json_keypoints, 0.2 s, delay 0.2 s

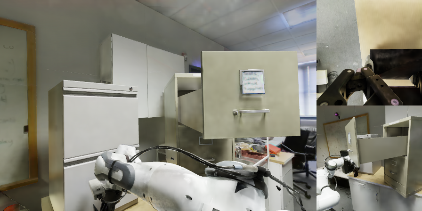R 702 337 64, 3 33 -94, 100 -7 0, 53. Camera 43 514 555, 81 -58 2, -58 -81 -3
{"arm": {"points": [698.9, 297.6, 177.7, 666.0, 339.7, 64.2, 738.8, 334.3, 64.6]}}

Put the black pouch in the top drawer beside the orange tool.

{"arm": {"points": [699.5, 298.6, 222.1, 686.3, 338.5, 108.5, 718.6, 336.1, 108.6]}}
